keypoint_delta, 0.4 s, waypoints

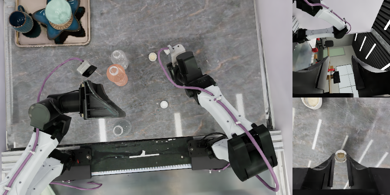R 124 894 154, -25 87 43, 89 3 46, 28. L -81 578 0, 98 -16 8, -16 -99 0, 54. Camera 931, -1 100 6, 100 1 0

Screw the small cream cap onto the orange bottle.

R506420457432435515375440499 L500500500500500500500500500
